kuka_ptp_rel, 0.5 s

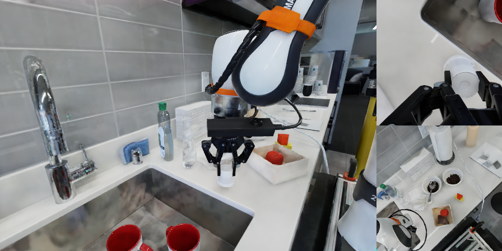R joints 1 -13 13 -170 3 158 60, 322 66 70, 2 -1 -100, 78 63 1, 33. Camera 97 456 353, 65 -70 -31, -74 -67 -4

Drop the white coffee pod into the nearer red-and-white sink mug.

PTP_REL {A1 0.82, A2 7.48, A3 6.60, A4 5.79, A5 -3.46, A6 1.50, A7 10.88}
GRIP(22.5)
